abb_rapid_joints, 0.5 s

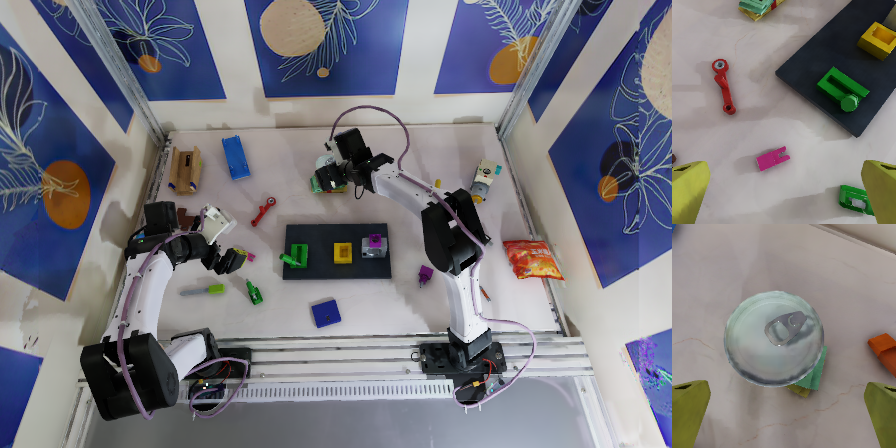R joints 32 121 98 -23 3 2, 495 -18 120, 61 32 -73, 47 -88 1, 93. L joints 11 62 43 -43 39 51, 261 250 144, 47 -54 -69, -75 -66 0, 93. Camera -169 -15 949, 51 1 -86, -2 -100 -2
T_ROB_R: MoveAbsJ [31.6,120.9,97.6,-23.0,3.1,2.2], vmax, fine, tool0;
T_ROB_R: g_MoveTo 92.8;
T_ROB_L: MoveAbsJ [11.4,62.2,43.3,-43.2,39.1,51.2], vmax, fine, tool0;
T_ROB_L: g_MoveTo 92.8;

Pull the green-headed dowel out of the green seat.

T_ROB_R: MoveAbsJ [31.5,122.9,98.8,-20.2,2.1,2.3], vmax, fine, tool0;
